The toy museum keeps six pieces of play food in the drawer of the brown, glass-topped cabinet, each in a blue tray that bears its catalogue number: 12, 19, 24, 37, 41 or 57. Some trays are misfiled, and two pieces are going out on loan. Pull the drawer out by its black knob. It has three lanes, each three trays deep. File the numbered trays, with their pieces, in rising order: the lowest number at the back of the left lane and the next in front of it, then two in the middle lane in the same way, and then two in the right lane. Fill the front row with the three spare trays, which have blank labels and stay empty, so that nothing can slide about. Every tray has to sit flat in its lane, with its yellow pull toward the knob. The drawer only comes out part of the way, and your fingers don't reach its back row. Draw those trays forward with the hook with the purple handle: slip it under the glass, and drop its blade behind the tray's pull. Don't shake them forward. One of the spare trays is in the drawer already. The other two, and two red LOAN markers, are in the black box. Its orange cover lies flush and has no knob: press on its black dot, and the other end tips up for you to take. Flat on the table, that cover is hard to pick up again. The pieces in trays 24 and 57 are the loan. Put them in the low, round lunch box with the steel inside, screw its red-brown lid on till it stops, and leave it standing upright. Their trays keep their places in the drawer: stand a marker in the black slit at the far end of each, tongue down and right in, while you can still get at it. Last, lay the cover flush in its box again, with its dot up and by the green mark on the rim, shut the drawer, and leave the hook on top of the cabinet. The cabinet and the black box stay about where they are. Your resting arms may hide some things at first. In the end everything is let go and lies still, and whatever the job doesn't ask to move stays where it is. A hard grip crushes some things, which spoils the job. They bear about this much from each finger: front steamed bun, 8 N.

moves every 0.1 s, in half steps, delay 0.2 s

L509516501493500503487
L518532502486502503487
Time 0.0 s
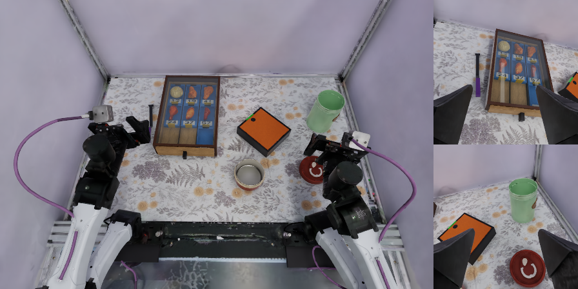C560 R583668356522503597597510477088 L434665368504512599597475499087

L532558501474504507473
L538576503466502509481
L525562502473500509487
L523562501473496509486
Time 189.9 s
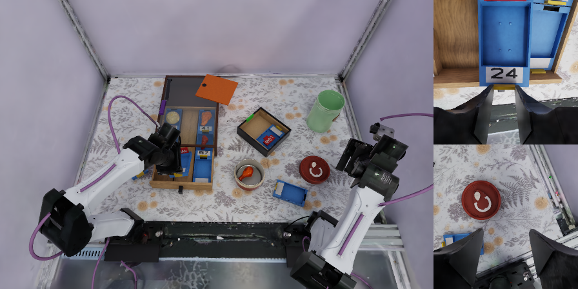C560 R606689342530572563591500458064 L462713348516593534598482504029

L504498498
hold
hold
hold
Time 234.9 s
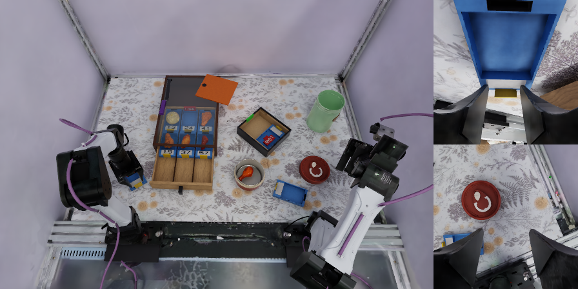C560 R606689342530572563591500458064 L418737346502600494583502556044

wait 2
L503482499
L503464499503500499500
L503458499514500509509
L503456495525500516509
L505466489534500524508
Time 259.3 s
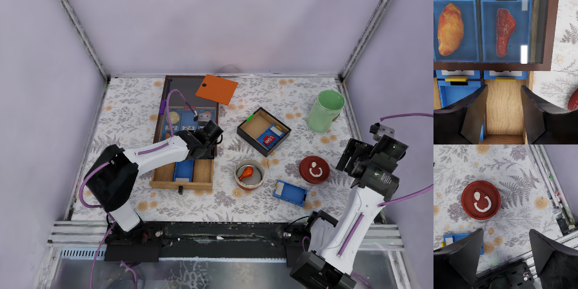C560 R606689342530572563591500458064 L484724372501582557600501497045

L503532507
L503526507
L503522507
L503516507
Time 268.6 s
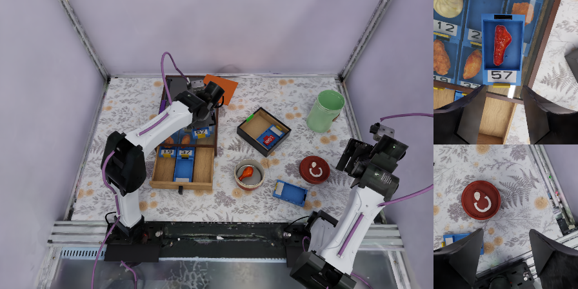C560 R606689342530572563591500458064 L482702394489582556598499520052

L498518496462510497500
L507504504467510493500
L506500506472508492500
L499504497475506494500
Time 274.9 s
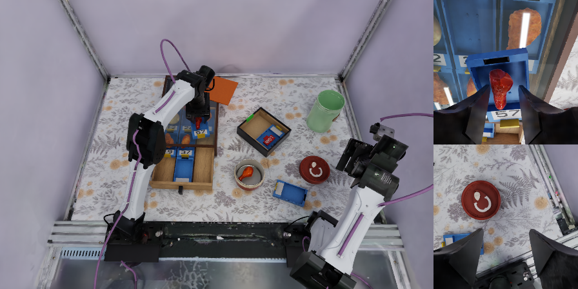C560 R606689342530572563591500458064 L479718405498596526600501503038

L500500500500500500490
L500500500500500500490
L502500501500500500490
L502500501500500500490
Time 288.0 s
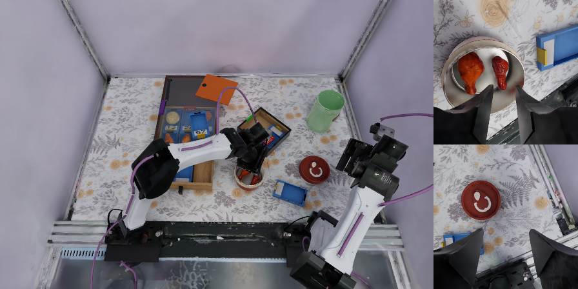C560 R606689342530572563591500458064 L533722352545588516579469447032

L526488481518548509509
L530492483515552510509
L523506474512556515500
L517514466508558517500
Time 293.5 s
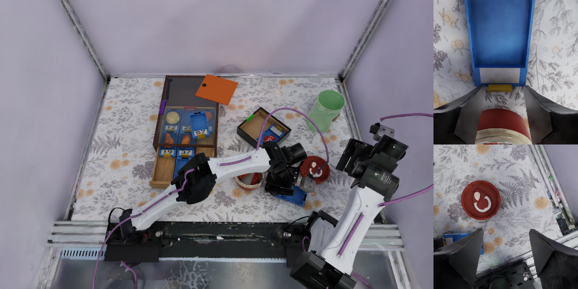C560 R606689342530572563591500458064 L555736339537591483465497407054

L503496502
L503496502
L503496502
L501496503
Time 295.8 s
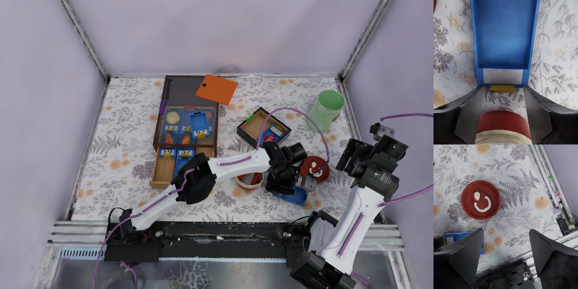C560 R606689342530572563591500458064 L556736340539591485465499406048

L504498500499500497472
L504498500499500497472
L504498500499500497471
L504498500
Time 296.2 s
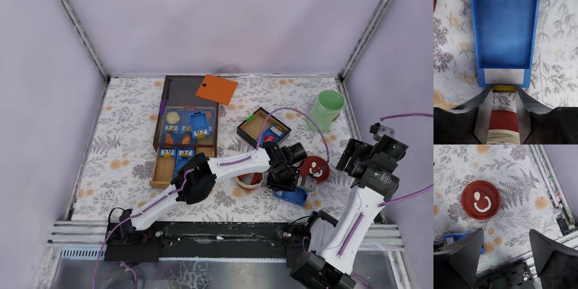C560 R606689342530572563591500458064 L556736340539591485465499406029

L504498500
L503498499
L504498500
L504498500
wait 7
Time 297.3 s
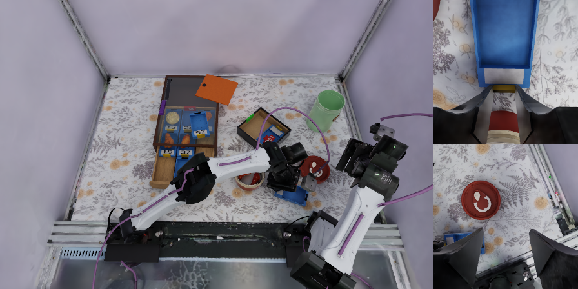C560 R606689342530572563591500458064 L556735340540591485465500406029

hold
L494484498
L492466497
L481428497499496502490
L470398495498494503490
L444384498497478505490
L422382503497464508490
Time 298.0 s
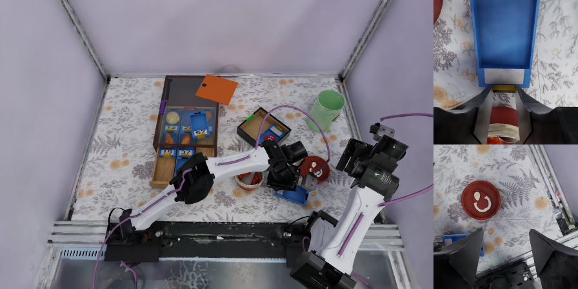C560 R606689342530572563591500458064 L555731339540590484465500407030

L396402508495452511490
L383428516495444516490
L385464522494442520490
L392484524494440520490
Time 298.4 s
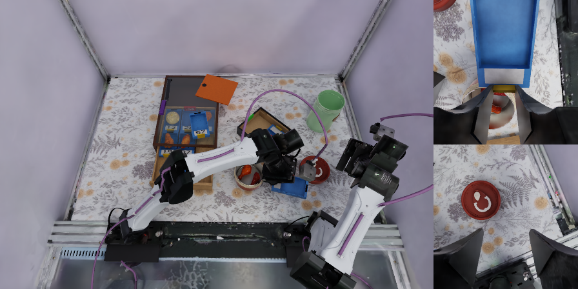C560 R606689342530572563591500458064 L547710338544589488476499403029

L421502521495452518490
L421506521497452517490
L418504522496450514490
L431508520499458513490
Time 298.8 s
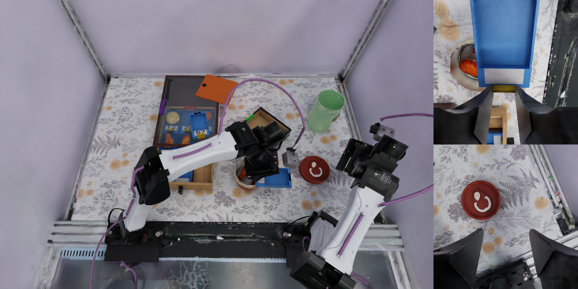C560 R606689342530572563591500458064 L532704339542591495500495400030

L429504526499456509490
L428506528500452507490
L437516524499460509490
L432514526498456511490
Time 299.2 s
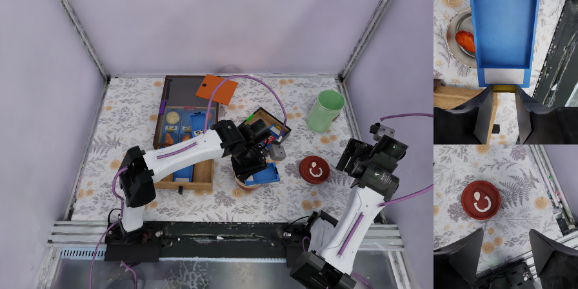C560 R606689342530572563591500458064 L521703339539592499518492402030

L431512527499454509490
L438518523501460510490
L430514525498456511490
L429510526499454509490
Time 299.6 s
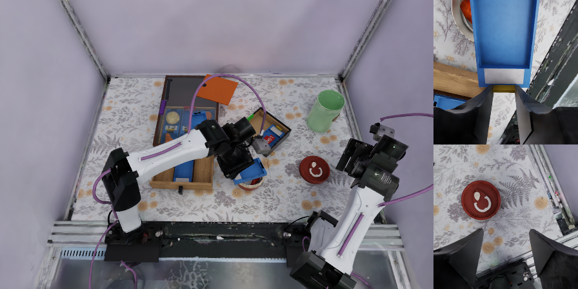C560 R606689342530572563591500458064 L510703340537593504536489407030

L440516524499460509490
L428518523498456511490
L424516523496454510490
L435520521498462511490
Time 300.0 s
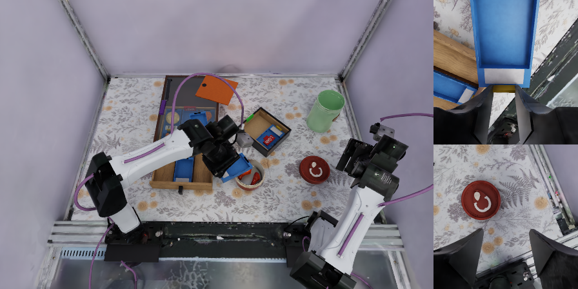C560 R606689342530572563591500458064 L501702342535593508553488416030

L427516522496456510490
L423514520495454511490
L433520517495462511490
L423518520493458512490
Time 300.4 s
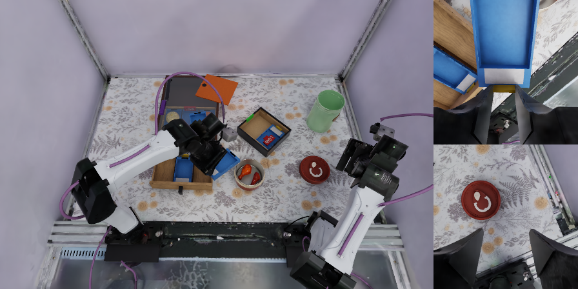C560 R606689342530572563591500458064 L491702343534593513567486427029

L416520513491456514490
L427522511491462514490
L416520509490458512490
L413518507488456511490
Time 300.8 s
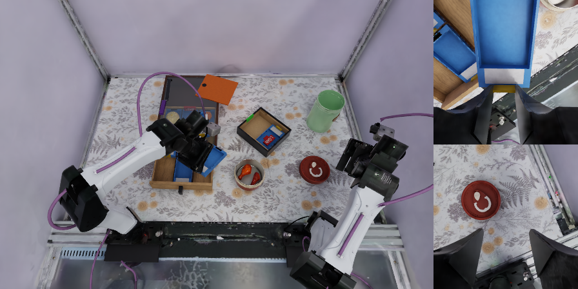C560 R606689342530572563591500458064 L481702346532593517579484441029

L426522505487464513490
L417520504487460513490
L416520502485458512490
L427524499485466512490
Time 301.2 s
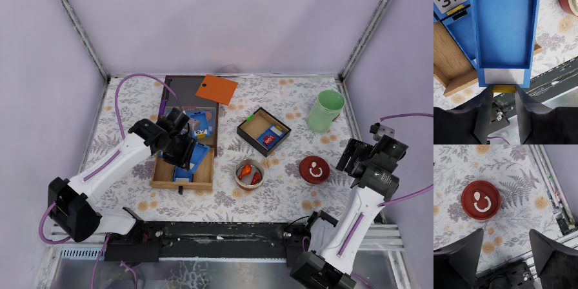C560 R606689342530572563591500458064 L471701347529593522589482458029

L417520500484460511490
L421520498483462508490
L429522496483466508490
L435528494479468511490
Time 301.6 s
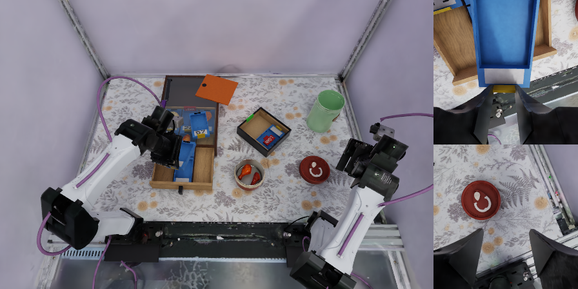C560 R606689342530572563591500458064 L461701349525594525595481475030

L449534491475476510490
L453540492473478509490
L453542492472480511490
L469536490475486510490
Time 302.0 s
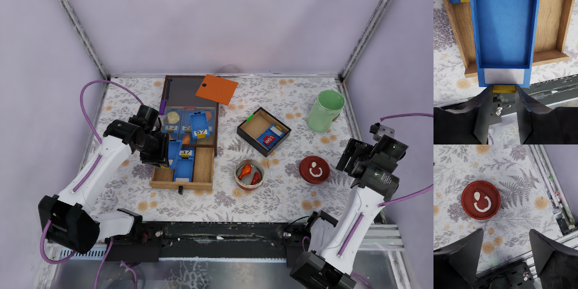C560 R606689342530572563591500458064 L452702350521594526598481490030

L481538488473494509490
L487538487473496509490
L489542488472496511490
L489542488472496511490
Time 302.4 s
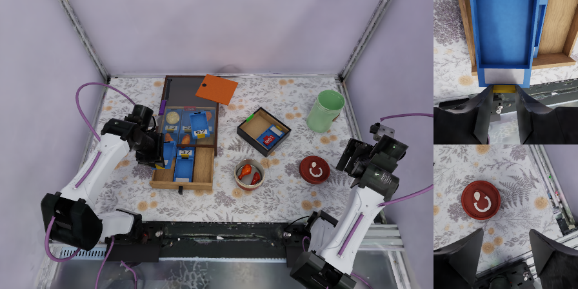C560 R606689342530572563591500458064 L449704350519596522598481497030

L489542488472496511490
L487542487472496511490
L487536487475496510490
L487528487480496509490
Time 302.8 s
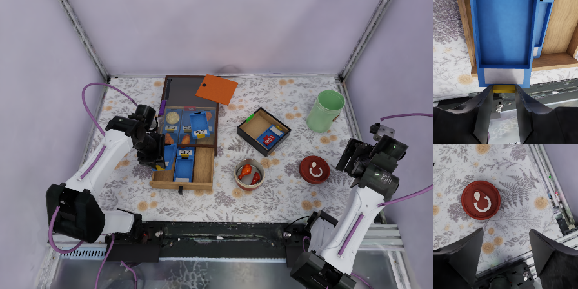C560 R606689342530572563591500458064 L449707350518597516598482498030

L487524487483498508490
L487522487483498508490
L487522487483498508490
L487522487483496508490
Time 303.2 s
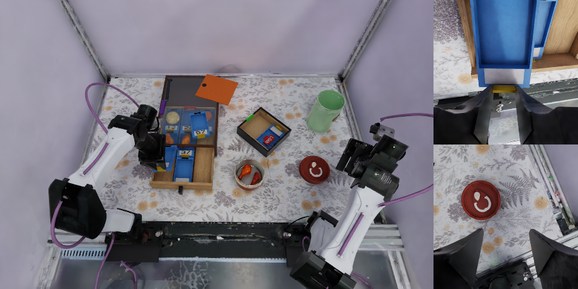C560 R606689342530572563591500458064 L448709350517598514599483499030

L489520488484496507490
L490512489489498507490
L493506493494498506490
L495502497
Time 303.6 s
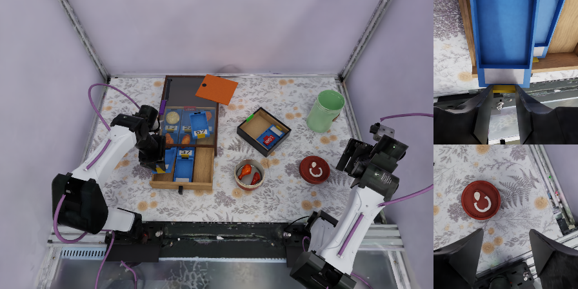C560 R606689342530572563591500458064 L448711349515598509599485500030

hold
hold
hold
hold
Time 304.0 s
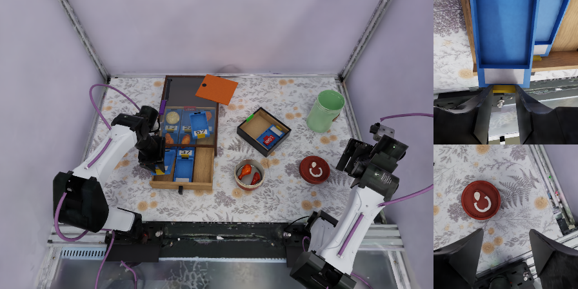C560 R606689342530572563591500458064 L447711348514599507599486501030

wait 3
L499502497
L498504492502500497490
L497504489
L498502492
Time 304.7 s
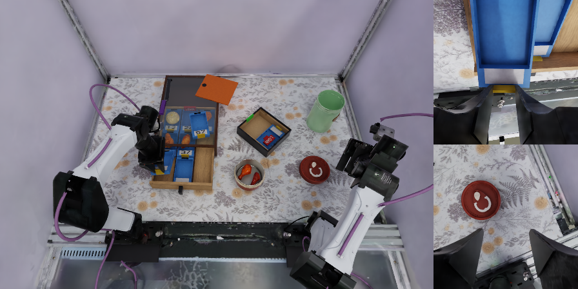C560 R606689342530572563591500458064 L447712348513599506599487502030

L500494500507502497490
L502492504508502495490
L502494504507502497490
L502494504507502497490
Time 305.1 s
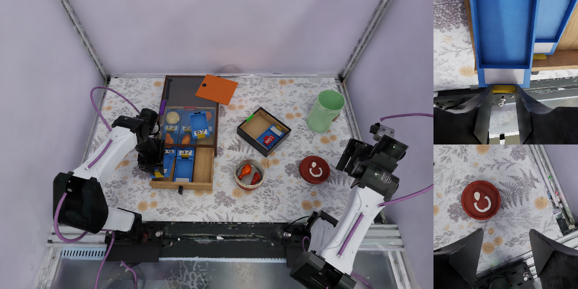C560 R606689342530572563591500458064 L446713346513599504599487502030

L502494504507500497490
L501494506507500497490
L501496506
L501500506
L502500504
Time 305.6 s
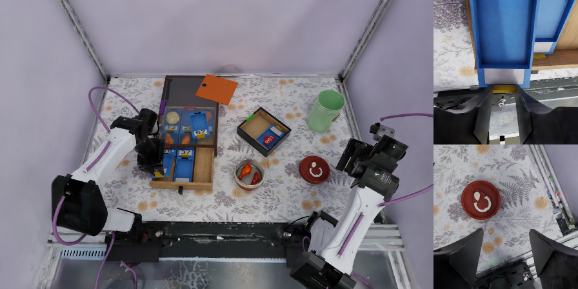C560 R606689342530572563591500458064 L446712346513599507599487502030

hold
hold
hold
hold
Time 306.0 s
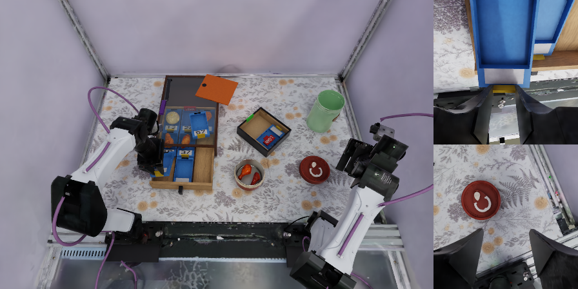C560 R606689342530572563591500458064 L446712347514599508599486502030

L501506498496502500506
L501512498493502500500
L501516498490502501500
L499520497487502501500
L499524497486500503500
L499522497486500503500
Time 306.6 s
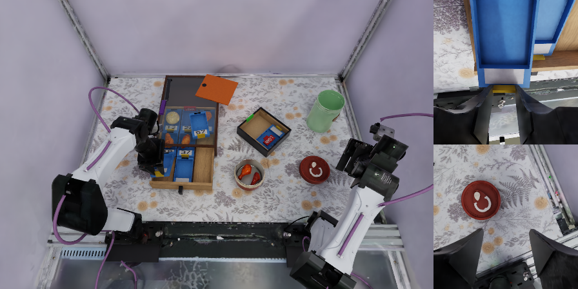C560 R606689342530572563591500458064 L446713347514599506599486502030

L500522496486502503500
L499522494486502503500
L499520494488502504500
L500514496491502504500
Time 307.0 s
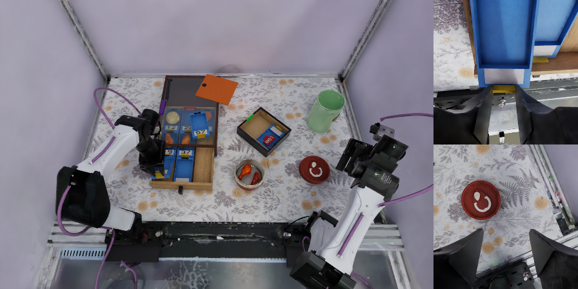C560 R606689342530572563591500458064 L446716346512599500599488503030

L500510496493502503500
L496506502
L493506507
L493506507
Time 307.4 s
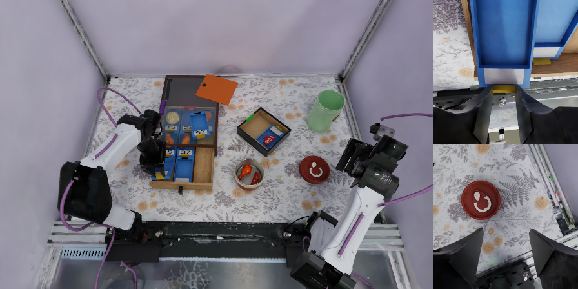C560 R606689342530572563591500458064 L446717346512599498599488503030

L491502511
L490498515
L489498517
L487496520
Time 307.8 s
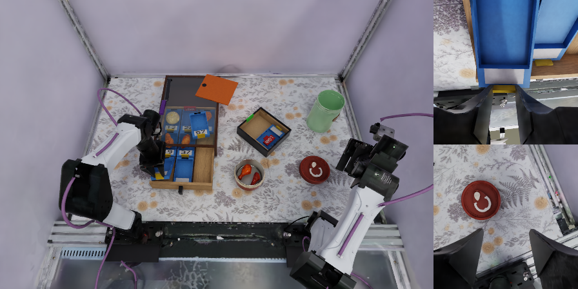C560 R606689342530572563591500458064 L445718347512599496599488503030

L487498525
L487498525
L488500523
L489500521503500507500
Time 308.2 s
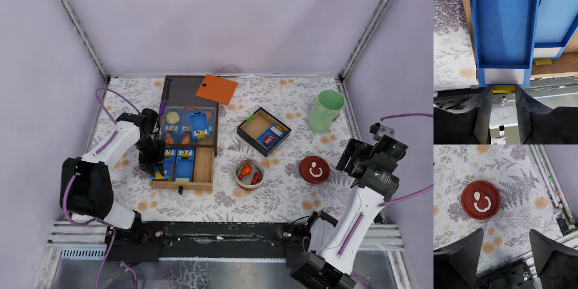C560 R606689342530572563591500458064 L445718347514599494599486504030

L489502521503500507500
L489502521503500507500
L488506519505502508500
L489512514505504510500
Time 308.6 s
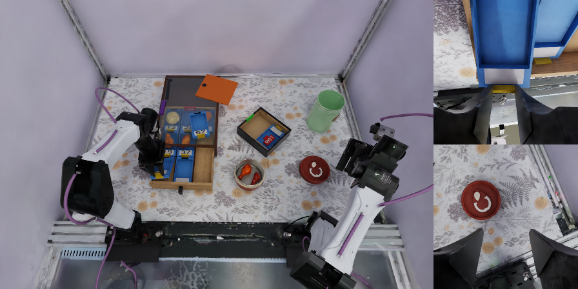C560 R606689342530572563591500458064 L445717347514599493599486504030

L490516508507504511500
L491520504507504511500
L492522497506504513500
L490528494505504515500
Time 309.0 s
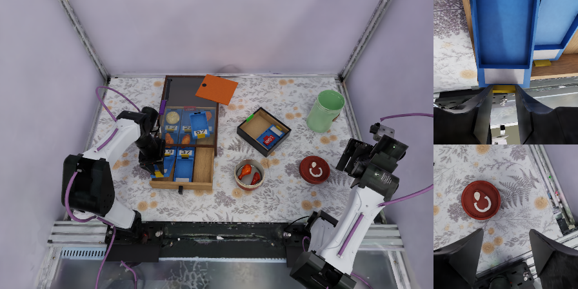C560 R606689342530572563591500458064 L445718349514599494599486503030

L490528494507504516500
L491528492507504516500
L490526494507504516500
L490524494508502514500
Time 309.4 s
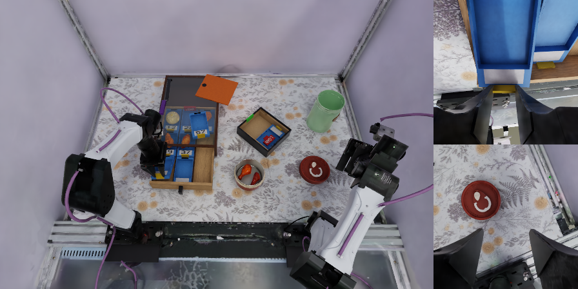C560 R606689342530572563591500458064 L445720347511599494599489500030

L493524493506500513500
L493524493506500513500
L493518493504498512500
L493520493503498511500
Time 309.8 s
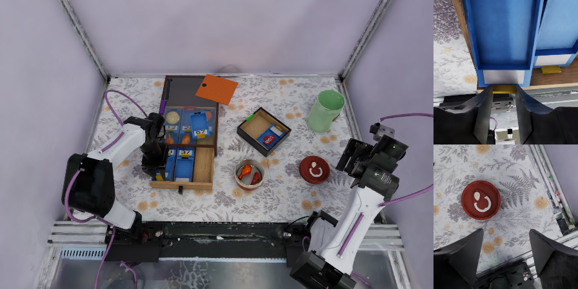C560 R606689342530572563591500458064 L445723346508600494600492496030

L493520493501498510500
L494526491500498512500
L493528489500498512500
L493530489497498512500
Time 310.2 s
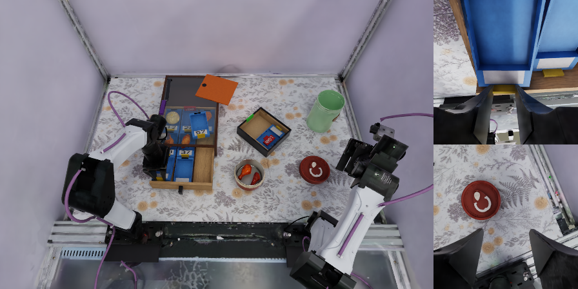C560 R606689342530572563591500458064 L445725346506600495600494496030

L493532489495498511500
L494534487495498511500
L494538487493498512500
L500500500500500500500
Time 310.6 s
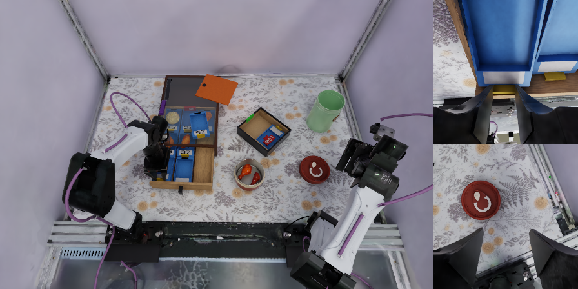C560 R606689342530572563591500458064 L446726346505600495600495496030

L500500500
L500492500
L501492498
L501492498503500499514
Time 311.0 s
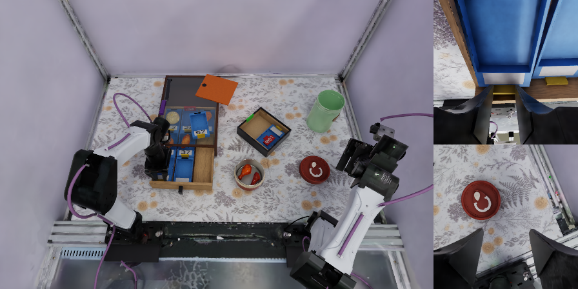C560 R606689342530572563591500458064 L446728346503600494600496496030

L501492498503500499509
L501492498503500499506
L500492496
L500492496
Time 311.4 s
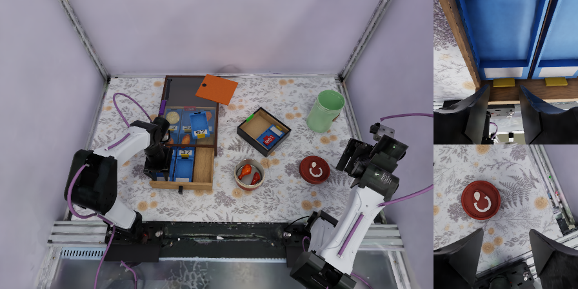C560 R606689342530572563591500458064 L446728346504600494600496496040

L500494496
L500496493
L500494493
L500492496
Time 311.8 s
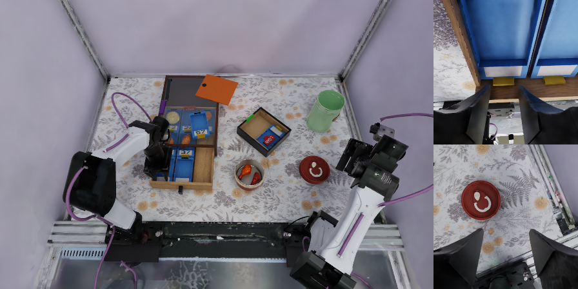C560 R606689342530572563591500458064 L446727346504600496600496496039

L500488496
L500486496
L499486497
L501488498
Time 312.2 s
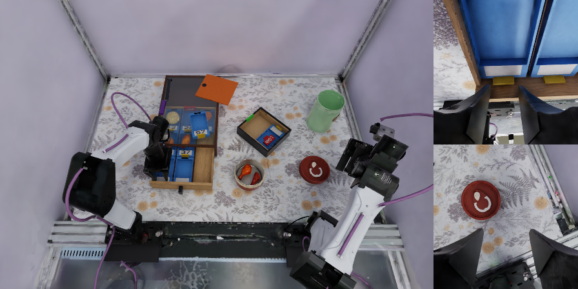C560 R606689342530572563591500458064 L446726346504600496600496496039

L501492498
L501494498
L499494497
L501496498
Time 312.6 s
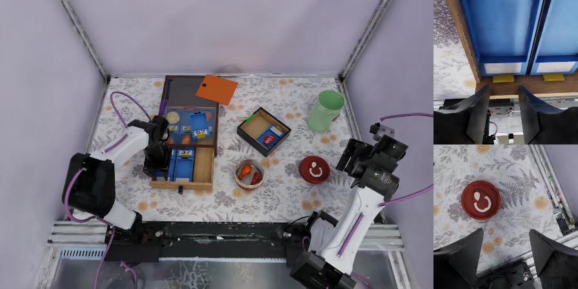C560 R606689342530572563591500458064 L446726346504600497600496496039

L501496498
hold
hold
hold
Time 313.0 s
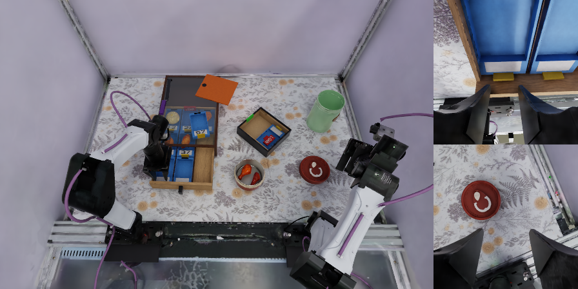C560 R606689342530572563591500458064 L446725346504600496600496496039

hold
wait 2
R496514507491494504500 L501484503
R491528514484488507500 L500468504503496502500
R484548521473480509500 L500444507515496495500
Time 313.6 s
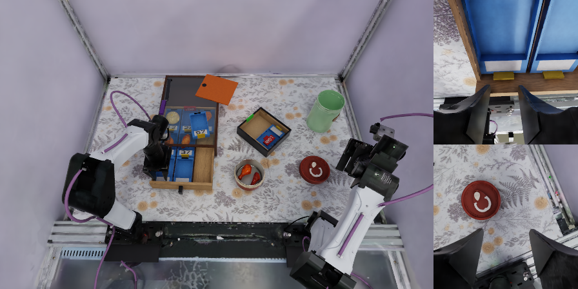C560 R606689342530572563591500458064 L446725346504600496600496496039

R478562527465474511500 L500430504526494488500
R477566528461470509500 L492424497536494485500
R478566527460470508500 L487424499541494483500
R482562524462470504500 L468436499541492491500
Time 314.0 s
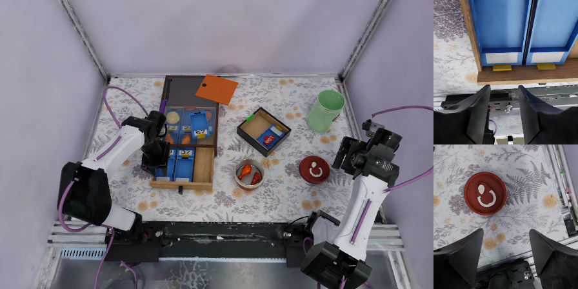C560 R603696346519581556594501466064 L446716348507600506600494496039

R482560524463468503500 L451450495539490498500
R483552527465468499500 L437460491539490506500
R484550533465468499500 L429468488537492512500
R488550535463468498500 L425470491537492516500
